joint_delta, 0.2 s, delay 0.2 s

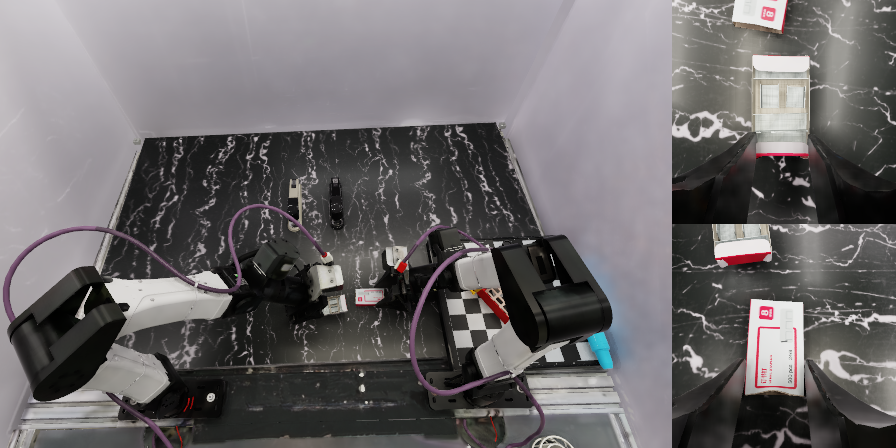R joints 11 91 24 2 -65 -61, 206 -125 22, 1 92 -40, 100 -2 -2, 40. L joints -50 86 36 3 23 22, 177 8 46, 10 -73 -68, -99 -15 2, 36. Camera -129 -37 835, 55 0 -84, -3 -100 -2

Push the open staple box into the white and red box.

R500500500500500500495 L487552494600440428495
